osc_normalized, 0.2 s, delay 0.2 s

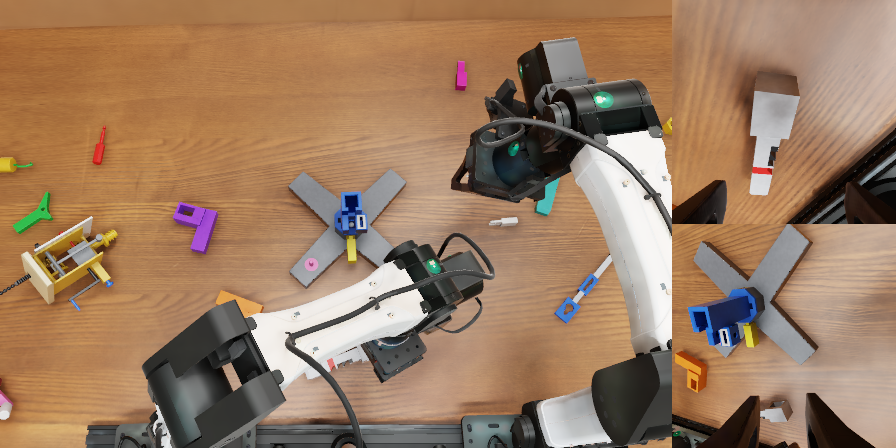R 319 -144 227, 12 40 -91, -8 -91 -41, 25. L 129 -20 89, -15 16 -98, -87 -49 6, 60. Camera 21 36 913, 34 -1 -94, -2 -100 0

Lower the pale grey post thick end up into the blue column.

[0.000, 0.000, 0.000, 0.000, 0.000, 0.000, 0.50, 0.005, -0.001, -0.037, 0.001, -0.009, -0.022, -0.25]
